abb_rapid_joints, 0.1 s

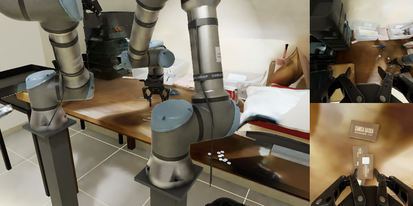R joints -38 -110 -118 -43 89 208, 418 11 15, 0 -2 -100, -40 92 -2, 60. L joints -45 -54 -111 -85 70 42, 378 360 419, 47 -1 -88, -3 -100 0, 88. Camera -543 -601 520, 77 50 -40, 54 -84 0
T_ROB_R: MoveAbsJ [-37.9,-110.2,-117.6,-42.9,89.3,208.3], vmax, fine, tool0;
T_ROB_R: g_MoveTo 59.5;
T_ROB_L: MoveAbsJ [-45.4,-54.0,-110.8,-85.3,70.2,42.1], vmax, fine, tool0;
T_ROB_L: g_MoveTo 87.6;

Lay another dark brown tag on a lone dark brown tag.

T_ROB_R: g_MoveTo 57.8;
